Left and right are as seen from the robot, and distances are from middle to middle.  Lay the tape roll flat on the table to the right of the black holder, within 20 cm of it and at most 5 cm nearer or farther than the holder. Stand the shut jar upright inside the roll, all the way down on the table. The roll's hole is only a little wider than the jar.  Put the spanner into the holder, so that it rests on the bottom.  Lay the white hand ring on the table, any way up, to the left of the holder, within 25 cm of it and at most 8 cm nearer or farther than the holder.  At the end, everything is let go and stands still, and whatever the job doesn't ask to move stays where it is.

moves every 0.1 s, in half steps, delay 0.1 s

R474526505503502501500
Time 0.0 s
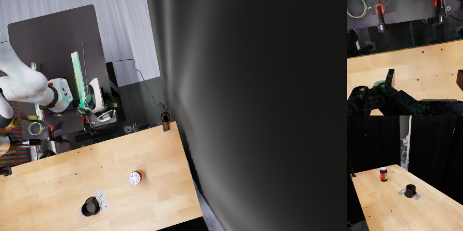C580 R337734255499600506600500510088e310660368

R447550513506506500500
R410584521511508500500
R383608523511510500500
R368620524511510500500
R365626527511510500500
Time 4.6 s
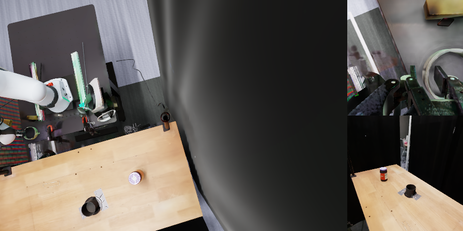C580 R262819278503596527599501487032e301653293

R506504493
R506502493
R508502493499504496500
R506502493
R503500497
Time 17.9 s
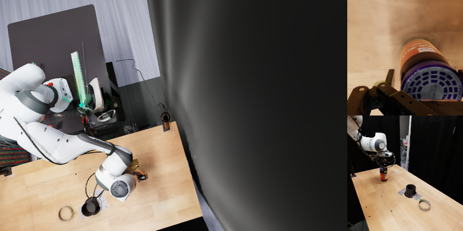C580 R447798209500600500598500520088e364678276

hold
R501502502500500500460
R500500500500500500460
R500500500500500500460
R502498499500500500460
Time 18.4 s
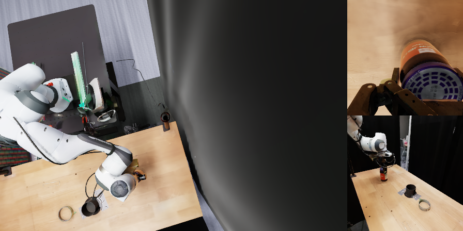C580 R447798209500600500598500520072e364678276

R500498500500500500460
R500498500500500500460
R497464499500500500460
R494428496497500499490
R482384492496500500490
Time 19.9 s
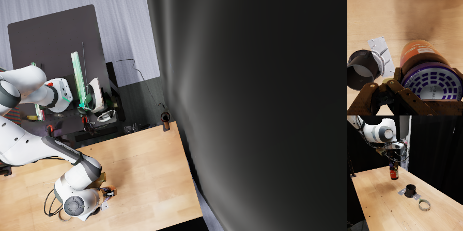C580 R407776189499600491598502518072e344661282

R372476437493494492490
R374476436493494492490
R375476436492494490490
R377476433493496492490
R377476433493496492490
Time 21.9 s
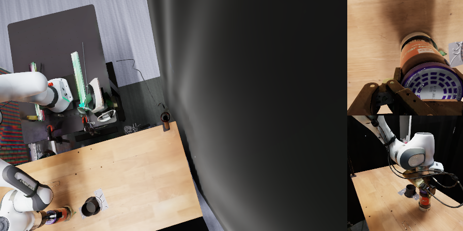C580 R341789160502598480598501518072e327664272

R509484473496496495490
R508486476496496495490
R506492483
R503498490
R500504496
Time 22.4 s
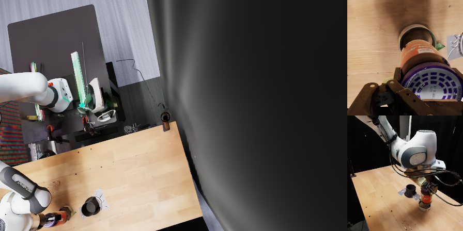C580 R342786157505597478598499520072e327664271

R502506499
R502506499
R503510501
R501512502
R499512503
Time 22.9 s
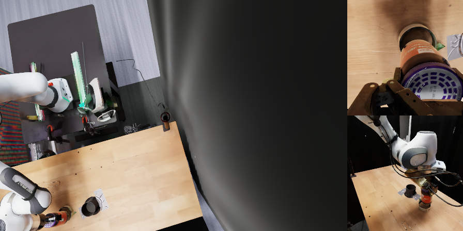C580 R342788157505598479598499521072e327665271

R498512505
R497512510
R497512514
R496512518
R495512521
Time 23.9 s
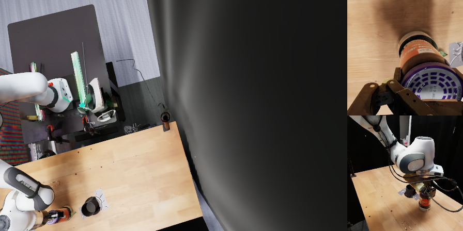C580 R341793160505598479598499520072e327666269

R497510510514500503490
R500510504521500505490
R500508500521500505490
R498510494522500507490
R495512493524502508490
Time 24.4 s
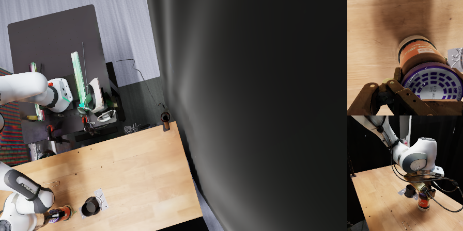C580 R342795160505599487598498521072e327668267

R495516493527502509490
R493514492525502510490
R490514495516502509490
R487512499510502509490
R485510506507502508490
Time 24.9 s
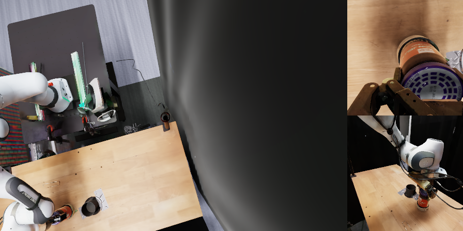C580 R343797158504600498598497521072e328672263

R483510513507502508490
R483512513505502509490
R483516513505502509490
R483518513505502509490
R483522513505502509490
R483522513505502509490
R483522513505502509490
R483522513505502509490
R483522513505502509490
R483522513505502509490
R484522515507502508490
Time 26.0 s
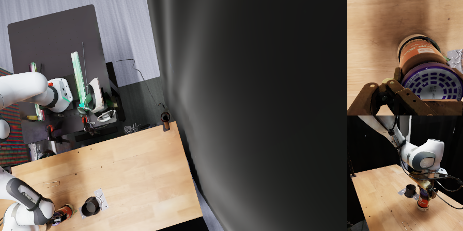C580 R343797158503600498598498521072e328673262

R500500500500500500490
hold
hold
hold
R500500500500500500517
R500500500500500500517
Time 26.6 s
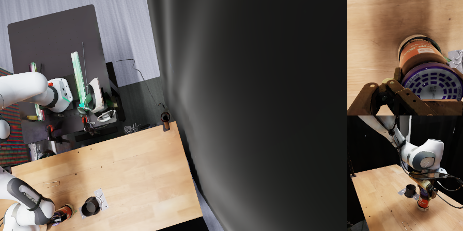C580 R343797158502600498598498521072e328673262

R500500500500500500517
R500498500500500500511
R504494499
R504492499
R504494499
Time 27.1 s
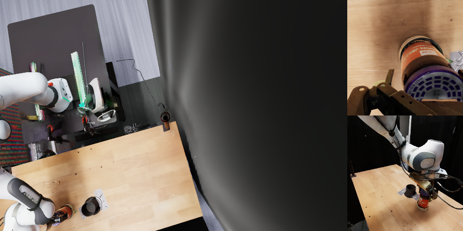C580 R343798158502600498598498521088e328674261

R504494500
R503496503
R503496503
R503498503
R501498504
R501498504
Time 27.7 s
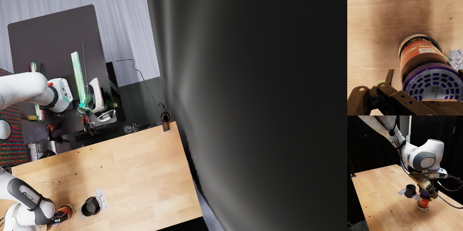C580 R343798157502600498598498521088e329674262

hold
hold
hold
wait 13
R499462503504504499500
R498426507506508500500
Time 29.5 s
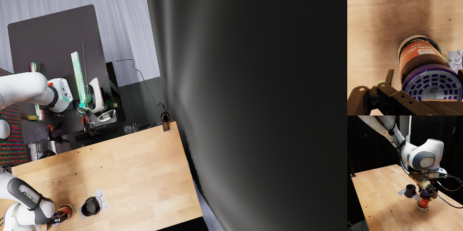C580 R343797158502600499598498521088e328672263

R502382523512514498500
R506352534515520499500
R525382578516522498500
R541426615517524500500
R554476649517524500500
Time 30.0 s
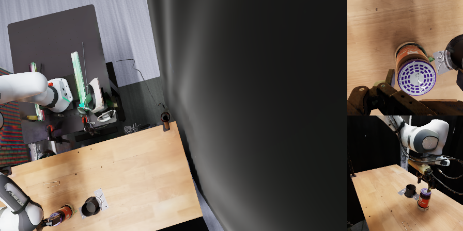C580 R346776167504600507599495512088e328664272

R557506669520524501500
R556516678518522502500
R554512678517522500500
R553508675515522499500
R553504670513524500500
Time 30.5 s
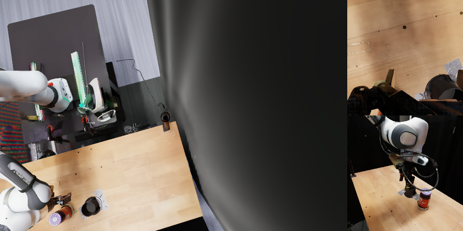C580 R358778199506598520600494499088e328655286

R553502668511524500500
R556502665509524501500
R556504661509524501500
R555504659509524501500
R555506657509524501500
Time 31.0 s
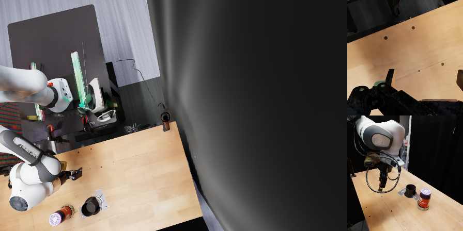C580 R370779232510594532599494485088e327649302

R554506655507524502500
R553510653507524502500
R553512651507524502500
R542528651507524502500
R534542647507524502500
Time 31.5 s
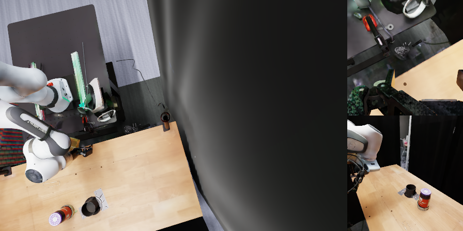C580 R381782264515590541596496473088e325646315

R516560633507524502500
R504572618507524502500
R493574590505520502500
R490572570503516503500
R493560543501510502500
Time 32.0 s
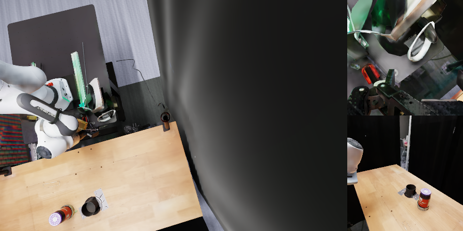C580 R381794289521586546592499460088e324646320

R498552529501508502500
R504536509
R507524497
R511516489
R512512487
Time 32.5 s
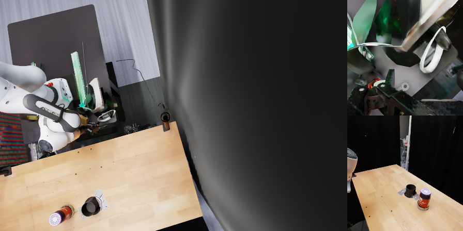C580 R380799293522586547590500456088e326646317

R511508489
R512506491
R508502493
R505502496
hold
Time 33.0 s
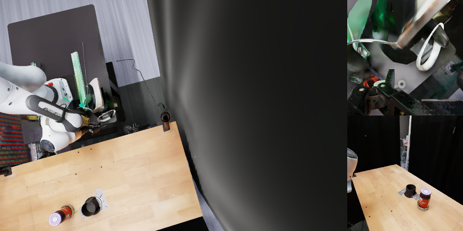C580 R381800292522586545590500457088e328646316

hold
hold
hold
hold
R508514514501500497460
R514526527503500497460
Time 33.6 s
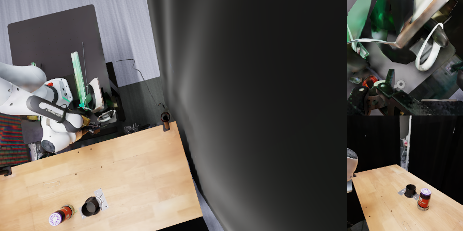C580 R382800292522586546590500457086e329647314

R516536537506500498460
R510534533504498500460
R508534527504498500464
R509530518503498501474
R509528514500500500484
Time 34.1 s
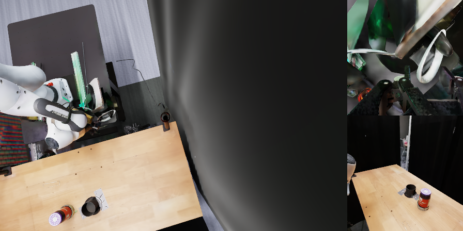C580 R384806298523585548590499457037e333648310

R509524512500500500493
R509522512
R509520512
R509520512
R508518510
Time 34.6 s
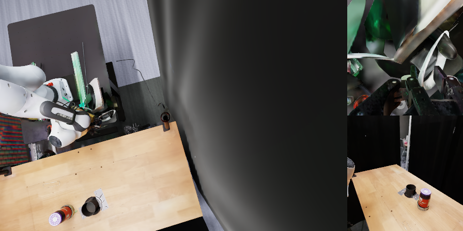C580 R385809300524585548590499456030e336649307

R505514507
R503508503
R504504500
R504502500
hold
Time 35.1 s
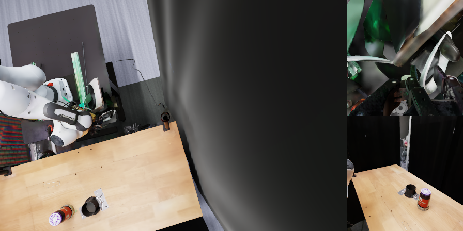C580 R385811301524585548590500456030e338650305

hold
hold
R500500500500500500470
R500500500500500500470
R500500500500500500472
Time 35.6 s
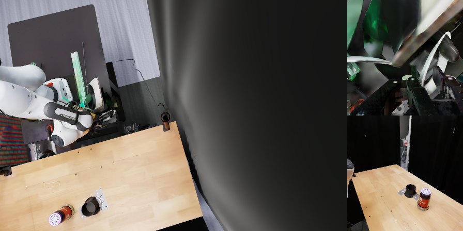C580 R386811301523585548590499457018e339650305

R500500500500500500483
R498500501501500502491
R490502508503498501494
R493484481503498503495
R499464451503498503495
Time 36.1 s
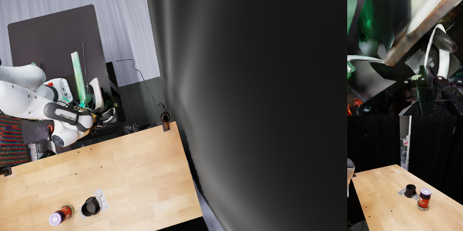C580 R387810299525585547590498456006e338650305

R507432412503502503495
R519400380503510501495
R530382352501518497495
R532376341501522497495
R532398334502522499495
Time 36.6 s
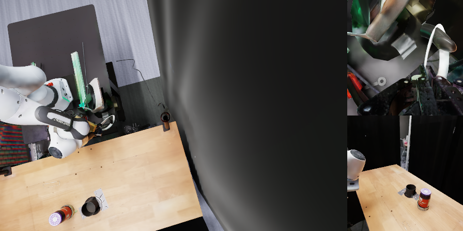C580 R391800280525585546588499453006e334649304

R532424330503520501495
R533452325505520502495
R533476321505518502495
R534492316508518504495
R534500312508518504495
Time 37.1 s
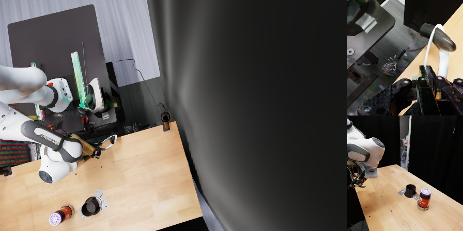C580 R398790250532586540582496442006e334652297

R535502309508518504495
R534500308508518504495
R534496308508518504495
R534494306508518504495
R532494306506518504495
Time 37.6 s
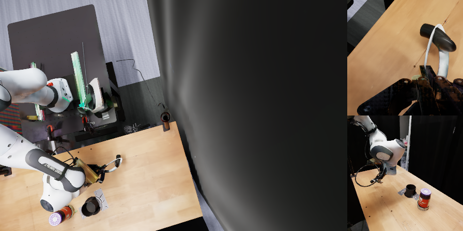C580 R406792219537585537574497433006e340663278

R531496305506518504495
R527508315506516504495
R522520325506516504495
R513532352506514504495
R509540375506512504495
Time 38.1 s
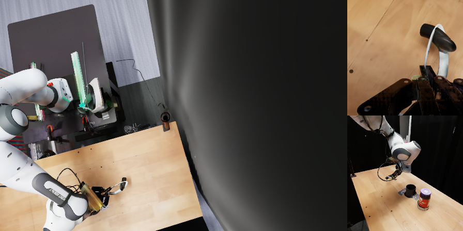C580 R413796190542585534567497426006e345678263

R501538406504510505495
R494532427504506505495
R489524449504504505495
R485516461504502505495
R482500468504502505495
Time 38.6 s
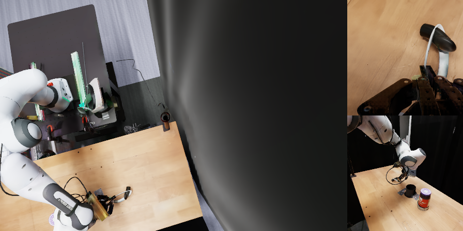C580 R416807180543584533564497423006e347691255

R480492475502502506495
R481488477502502506495
R479486478502502506495
R480486480502502506495
R480486480502502506495
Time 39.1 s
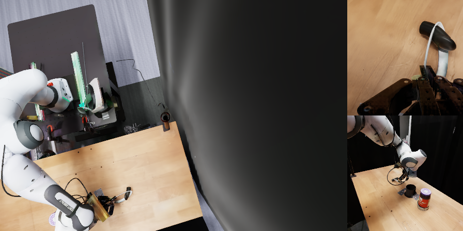C580 R416807179543584533564498423006e347694254

R480486482
R484488487
R493490494
R500494500
R503496503
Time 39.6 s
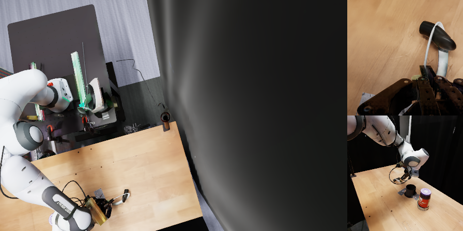C580 R413806177541585534563500423006e346694253

R504500505
R503500503
R503500503
R503500503
R503500503
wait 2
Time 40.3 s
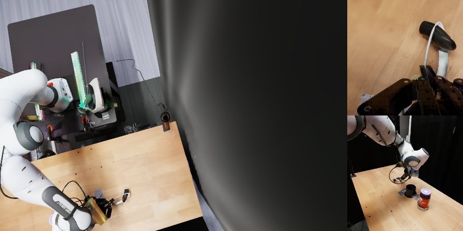C580 R413806177541584534564500423006e346694253

hold
hold
R498500501498500501529
R498500501498500501529
R498500501498500501527
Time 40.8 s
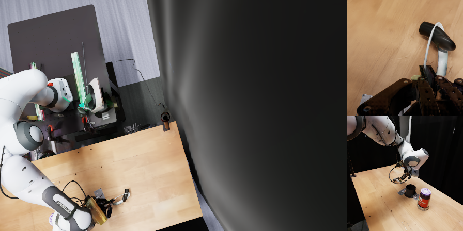C580 R413806177541584534564500423017e346694253

R498500501498500501518
R498500501498500501508
hold
hold
R498470501498494501500
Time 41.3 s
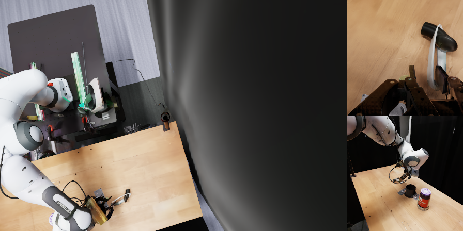C580 R413806177541584534564500423034e346694254

R497440503497490499500
R495422510494470496500
R493412520492452495500
R488426537491440493500
R485444546491434493500
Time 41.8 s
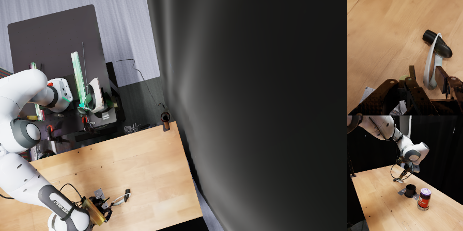C580 R413794179536586536576495435034e346690256

R479470563490432491500
R474488578490430491500
R470498590490430491500
R466500596491430493500
R464498597491430493500
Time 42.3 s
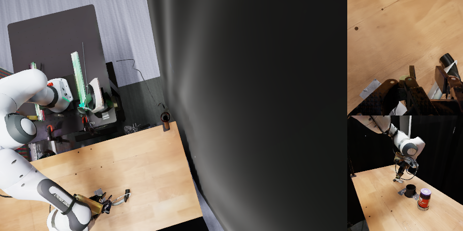C580 R410792190523588542596488473034e346683260

R463498595488430492500
R464498592488432490500
R464500591486432490500
R464500591486432490500
R463498589486432490500
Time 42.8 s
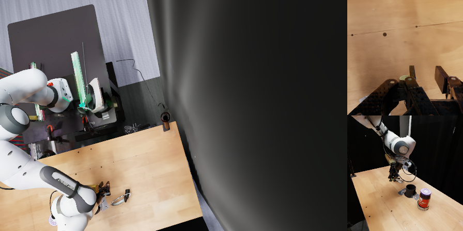C580 R404793206508590543597484516034e345674267

R465498588485432489500
R465498588485432489500
R462498587485432489500
R462498587486432490500
R462498587486430490500
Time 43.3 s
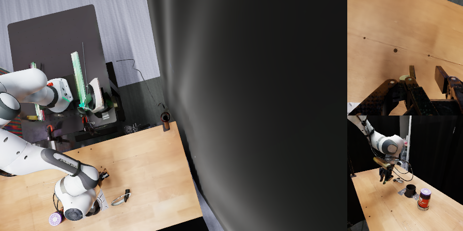C580 R399795221496593536581482556034e343665276

R464496586486430490500
R465496584486430490500
R465496584485432489500
R464496582485432489500
R464496582483432489500
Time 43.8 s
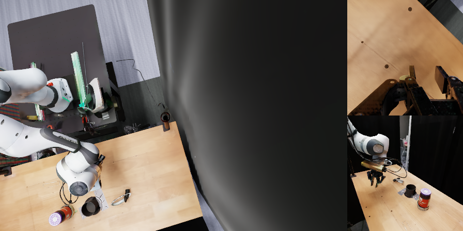C580 R395796236488596525549484585034e340657288

R464494580484432491500
R464494580484430491500
R466494579484430491500
R467494577485430489500
R467498577485432489500
